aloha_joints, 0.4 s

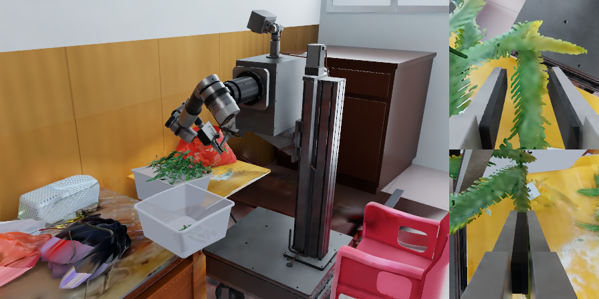R joints 123 -50 -126 -103 81 71 -43, 395 -175 192, 15 70 -70, 98 -20 1, 0. L joints -138 -112 158 -51 -74 91 91, 359 -113 179, -55 -25 -80, -41 91 0, 24. Camera -795 1445 896, 55 -76 -34, -81 -59 0
[-2.402, -1.947, 2.762, -0.895, -1.285, 1.583, 1.582, 0.29, 2.152, -0.876, -2.192, -1.790, 1.422, 1.237, -0.753, 0.00]

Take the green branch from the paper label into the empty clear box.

[-2.402, -1.946, 2.760, -0.896, -1.286, 1.585, 1.580, 0.00, 2.150, -0.877, -2.194, -1.790, 1.422, 1.238, -0.752, 0.00]
